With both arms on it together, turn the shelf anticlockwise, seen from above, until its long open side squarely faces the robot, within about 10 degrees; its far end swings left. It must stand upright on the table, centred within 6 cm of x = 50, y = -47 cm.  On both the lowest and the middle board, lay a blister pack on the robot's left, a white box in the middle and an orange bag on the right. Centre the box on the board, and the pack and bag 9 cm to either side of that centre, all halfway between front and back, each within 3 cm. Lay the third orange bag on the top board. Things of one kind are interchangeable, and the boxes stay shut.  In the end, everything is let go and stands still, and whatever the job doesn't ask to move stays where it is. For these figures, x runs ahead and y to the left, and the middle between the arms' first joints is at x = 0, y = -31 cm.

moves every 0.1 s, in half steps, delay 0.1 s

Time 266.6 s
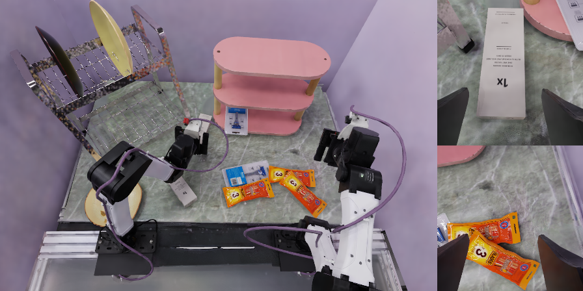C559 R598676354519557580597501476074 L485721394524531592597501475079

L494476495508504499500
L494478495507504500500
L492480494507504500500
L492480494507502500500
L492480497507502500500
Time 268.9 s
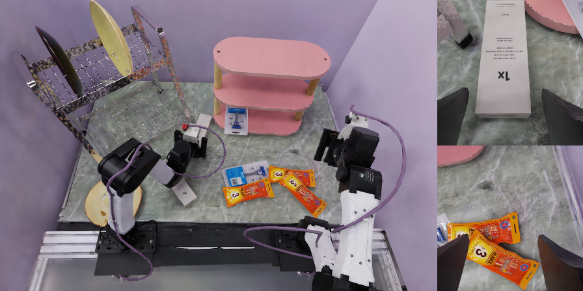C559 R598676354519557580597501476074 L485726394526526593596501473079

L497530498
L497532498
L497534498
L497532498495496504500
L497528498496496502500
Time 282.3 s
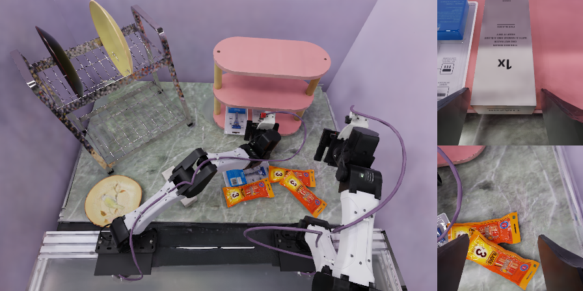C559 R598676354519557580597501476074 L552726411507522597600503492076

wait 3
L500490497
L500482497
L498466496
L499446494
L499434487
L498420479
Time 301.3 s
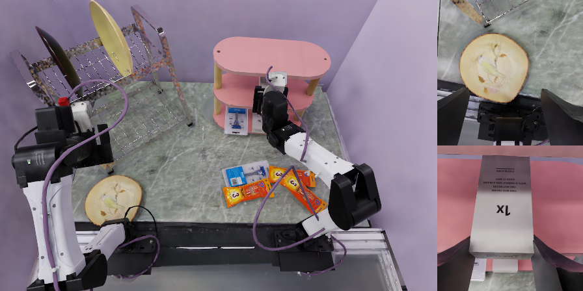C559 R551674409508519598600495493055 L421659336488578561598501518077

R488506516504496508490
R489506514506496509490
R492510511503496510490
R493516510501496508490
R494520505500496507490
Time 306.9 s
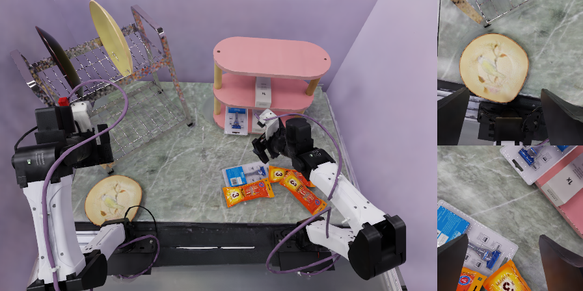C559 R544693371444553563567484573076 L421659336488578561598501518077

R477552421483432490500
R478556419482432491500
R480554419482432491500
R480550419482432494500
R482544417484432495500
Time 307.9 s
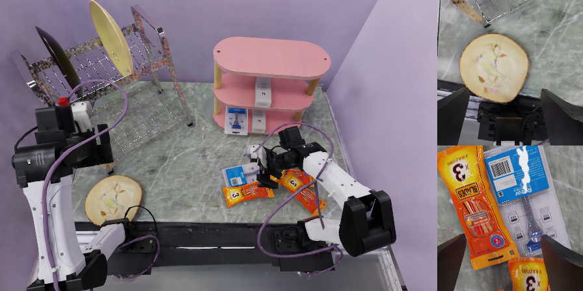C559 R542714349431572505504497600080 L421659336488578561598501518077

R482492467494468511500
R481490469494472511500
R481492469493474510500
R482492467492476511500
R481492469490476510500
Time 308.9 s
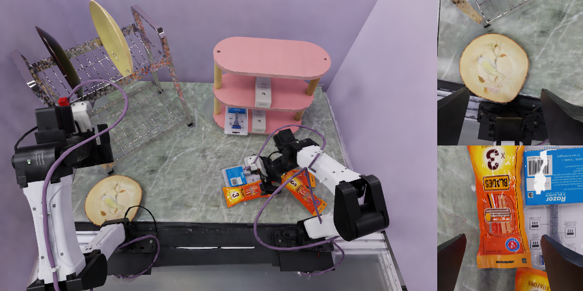C559 R542719343434574486480501598080 L421659336488578561598501518077

R480478483493492512500
R480478483493494512500
R480478483493494512500
R482482484493494512500
R487486488496496509500
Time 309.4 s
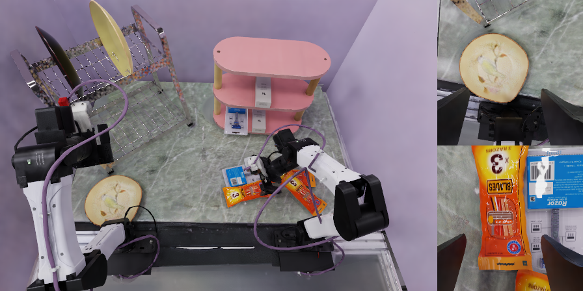C559 R541718342433573484478501598080 L421659336488578561598501518077

R492492491496498505500
R495496496
hold
hold
hold
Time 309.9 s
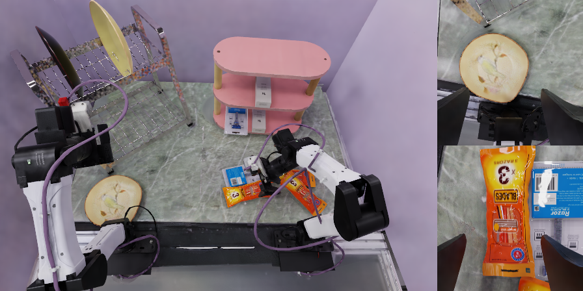C559 R539716340431570481476502597080 L421659336488578561598501518077

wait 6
R503510502
R503518502
R503536502
R503552502
R505556496497498498500
R506554495
R505546496
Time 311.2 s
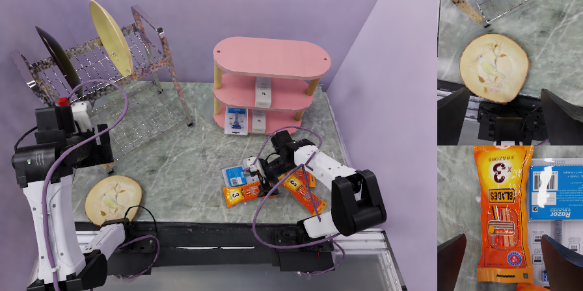C559 R539721341431570481476503597080 L421659336488578561598501518077

R505544496
R508542493
R508538493
R508532493
R508532493
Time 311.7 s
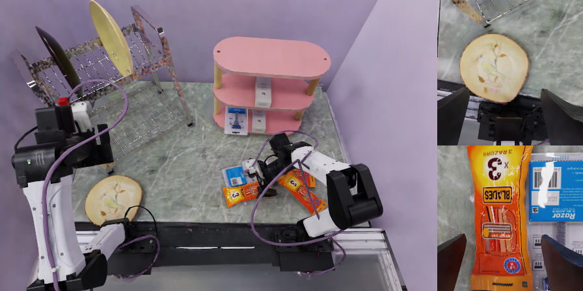C559 R539725342431570481476502597080 L421659336488578561598501518077

R509534492
R508532489
R509526487
R508522489
R508518489
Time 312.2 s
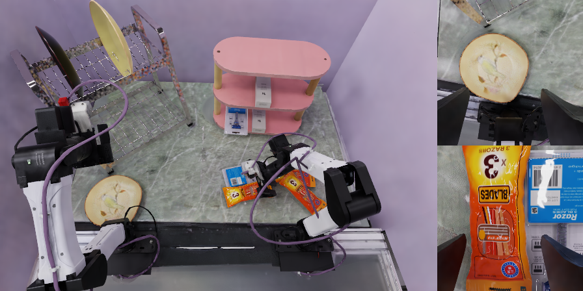C559 R539728342431570481476502597080 L421659336488578561598501518077

R509518487
R511520486
R509516487
R506510495
R503504500
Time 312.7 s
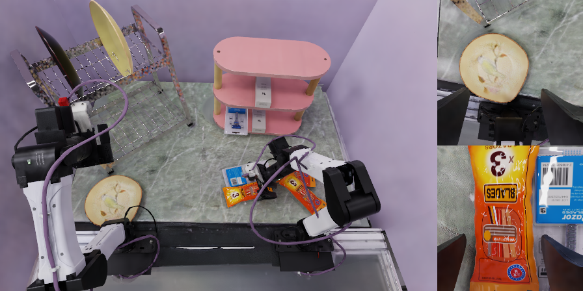C559 R539730340431570480475503597080 L421659336488578561598501518077

hold
hold
hold
hold
R503500500500500500495
R503500500500500500495
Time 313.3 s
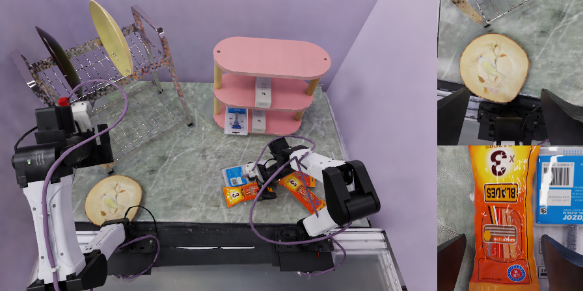C559 R539730341431570480474503597080 L421659336488578561598501518077

R503500500500500500495
R501500498500500500492
R500500497500500500495
R498500499500500500492
R500498500500500500492
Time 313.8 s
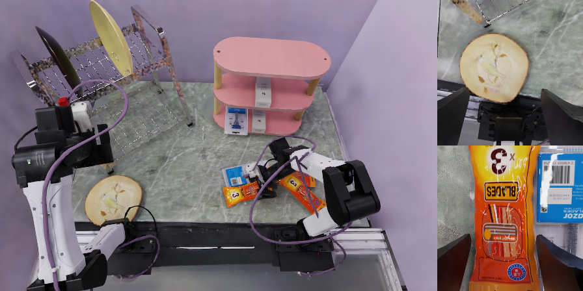C559 R540730340431570480475503597070 L421659336488578561598501518077

R499498502500500500495
R499498502500500500492
R499498502500500500492
R499498502500500500495
R498498503500500500492
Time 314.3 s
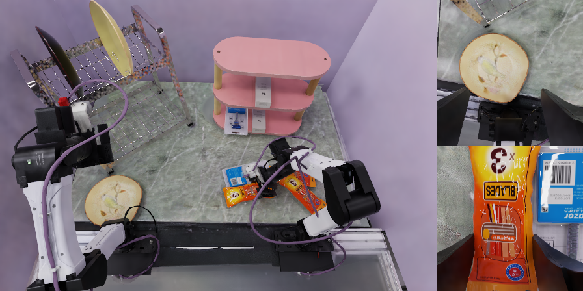C559 R540730340431570480475503597059 L421659336488578561598501518077

R498498503500500500492
R499498504500500500495
R499498504500500500492
R499498504502500501495
R498498503500500500495
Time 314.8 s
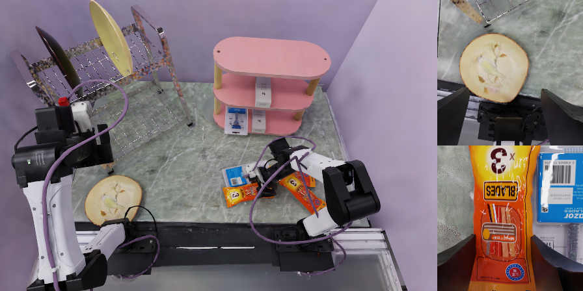C559 R540730340431570480475503597055 L421659336488578561598501518077

R498492503502500501506
R498486503
R496466505
R496448505502504501500
R492418511503512502500
R491398513504522505500
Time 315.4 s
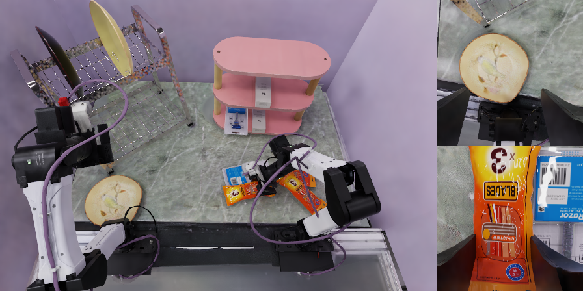C559 R539727342431570481475502597055 L421659336488578561598501518077

R493382517502534507500
R494376518501544508500
R503380520498552509500
R511382523498556509500
R518388526498558509500
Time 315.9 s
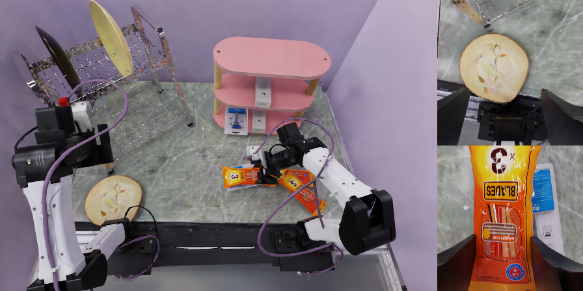C559 R538705347426567500494494600055 L421659336488578561598501518077

R523390529498560509500
R525392531500560510500
R526392532500560510500
R529392531503560510500
R531392533504562511500
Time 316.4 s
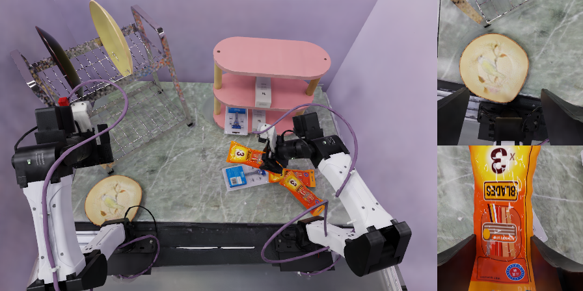C559 R542685353427563526527492596055 L421659336488578561598501518077

R533392532506562512500
R535390533508562513500
R537390534509562514500
R537390534511562516500
R538390533513562517500
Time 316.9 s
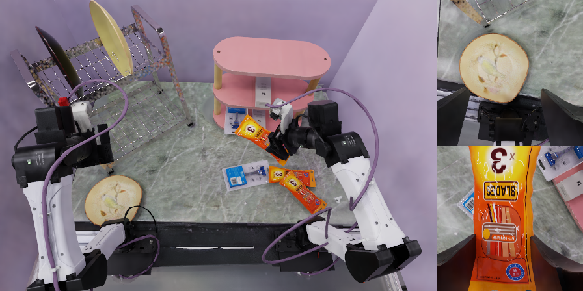C559 R547666358437558551557491581055 L421659336488578561598501518077

R539388534513562517500
R541388535514562518500
R538392536514562518500
R537398534514560518500
R538396533516560519500
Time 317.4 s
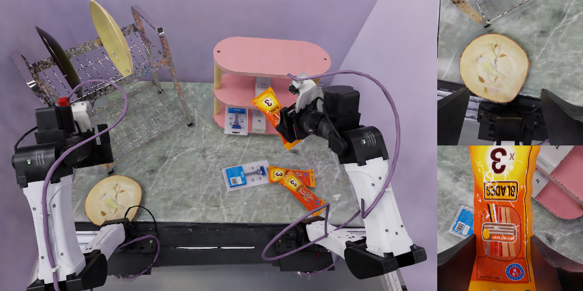C559 R554647363454550573582492557055 L421659336488578561598501518077

R541394532519560519500
R543392532520562520500
R541402528519558519500
R540410527519554519500
R535432520517544515500
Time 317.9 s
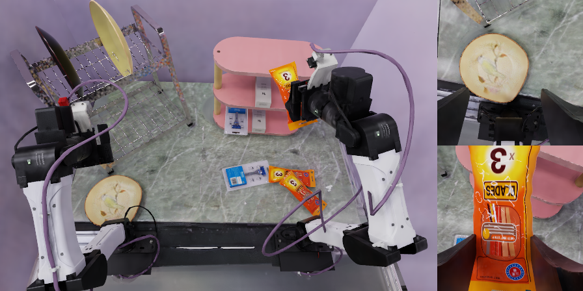C559 R559630369475542588596495529055 L421659336488578561598501518077

R529448514513534512500
R521462508511524508500
R514468505511516508500
R508472503512510507500
R506474502512508507500
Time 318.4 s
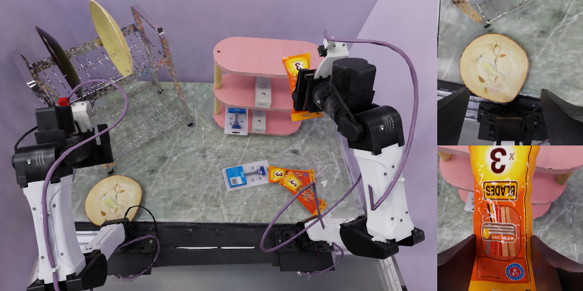C559 R563625370487540591599498515055 L421659336488578561598501518077

R503472502512506507500
R503472502512506507500
R503474502511506506500
R502474501512504504500
R502478501510502503500
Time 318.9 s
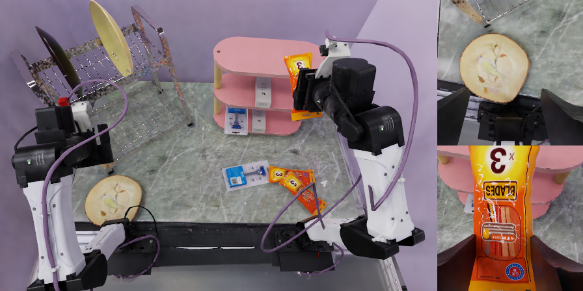C559 R564624371489538592599499512055 L421659336488578561598501518077

R500482500508500503500
R500492503
hold
R499504504
R498506503
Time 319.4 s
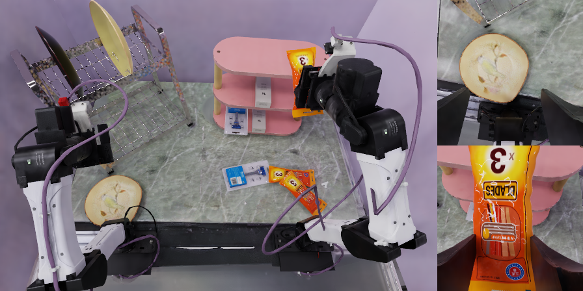C559 R564621370489533594599500511055 L421659336488578561598501518077

R498506503
R498506503
R499506502
R497504500
hold
hold
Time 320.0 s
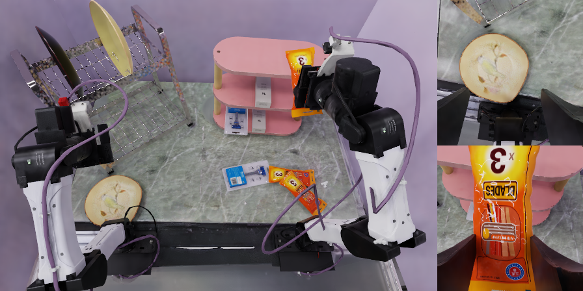C559 R563622371489534593599500512055 L421659336488578561598501518077

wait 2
R501500506
R501498516498502499500
R500496537498504499500
R501496556498508499500
R503496574498510499500
R502494586500510500500
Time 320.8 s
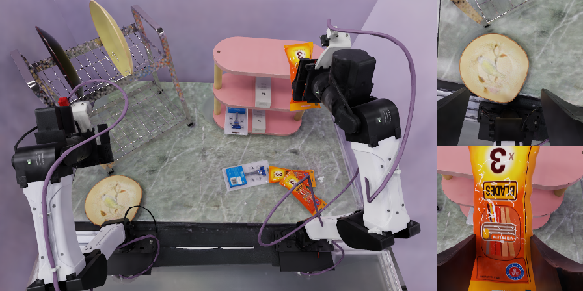C559 R563621377490535593599500510055 L421659336488578561598501518077

R504490565503508500500
R503488567504508501500
R503482570507508500500
R505478558509508502500
R506484569509510502500
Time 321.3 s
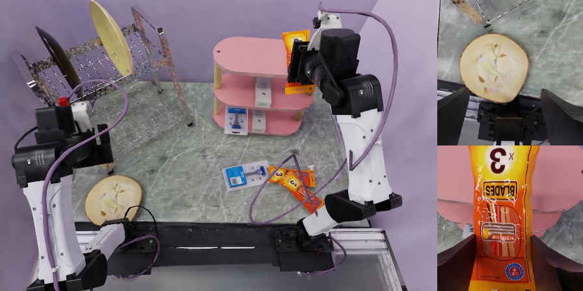C559 R562620391495535593600500506055 L421659336488578561598501518077

R505490574506510502500
R508482560509510502500
R509484569509510502500
R511490573507512500500
R513484559509512502500
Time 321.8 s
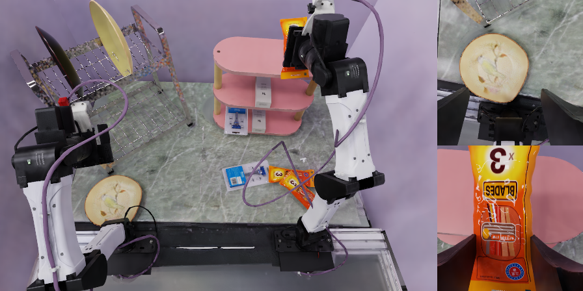C559 R561619405497532595600501503055 L421659336488578561598501518077

R514500562504512501500
R514516562501512498500
R513514559503512500500
R515530553498512499500
R515542533494510498500
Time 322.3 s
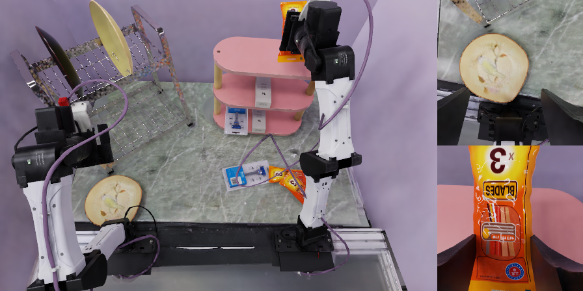C559 R561618419500526596600502499055 L421659336488578561598501518077

R513538519494508498500
R513534512497508498500
R512518504503506500500
R514492501512506501500
R514484501515506503500
